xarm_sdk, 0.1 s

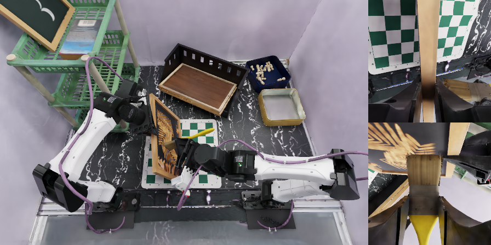R 147 36 226, 43 76 -50, 8 52 85, 37. L 208 134 216, 25 -39 -88, 9 -90 43, 14. Camera -183 15 948, 50 1 -86, -1 -100 -2
right.set_servo_cartesian([147.4, 35.8, 225.5, 120.1, 9.3, 155.9])
right.set_gripper_position(341)
left.set_servo_cartesian([208.1, 134.4, 215.6, 154.2, -11.0, 11.2])
left.set_gripper_position(130)

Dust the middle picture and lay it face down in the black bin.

right.set_servo_cartesian([154.0, 53.4, 221.0, 117.9, 11.7, 154.0])
right.set_gripper_position(0)
left.set_servo_cartesian([208.9, 134.8, 212.0, 155.2, -11.8, 10.8])
left.set_gripper_position(0)
